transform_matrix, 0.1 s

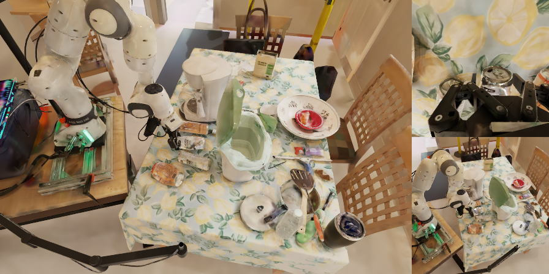R 388 -82 26, 20 -6 -98, 29 96 0, 72. Camera 343 -814 932, 16 62 -77, 97 -24 1
matrix: -0.936 0.292 0.197 0.388 0.285 0.956 -0.065 -0.082 -0.207 -0.005 -0.978 0.026; gripper: 0.072

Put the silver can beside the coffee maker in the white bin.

matrix: -0.933 0.299 0.200 0.388 0.293 0.954 -0.061 -0.080 -0.209 0.002 -0.978 0.026
